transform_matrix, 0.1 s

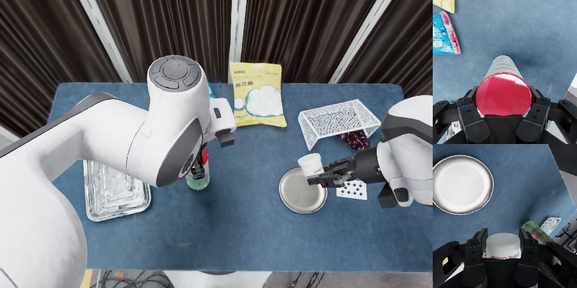R 413 -227 169, 3 66 -75, -59 62 52, 43. L 436 73 214, 0 2 -100, -95 -31 -1, 64. Camera 200 -1 863, 39 3 -92, 3 -100 -2
right matrix: -0.806 -0.591 0.034 0.413 -0.425 0.617 0.662 -0.227 -0.412 0.520 -0.749 0.169; gripper: 0.043
left matrix: 0.315 -0.949 0.001 0.436 -0.949 -0.315 0.022 0.073 -0.021 -0.008 -1.000 0.214; gripper: 0.064

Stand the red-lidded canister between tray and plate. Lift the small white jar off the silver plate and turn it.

right matrix: -0.774 -0.633 0.010 0.412 -0.385 0.483 0.786 -0.217 -0.502 0.605 -0.618 0.203; gripper: 0.003
left matrix: 0.337 -0.941 0.001 0.424 -0.941 -0.337 0.005 0.036 -0.004 -0.002 -1.000 0.223; gripper: 0.024
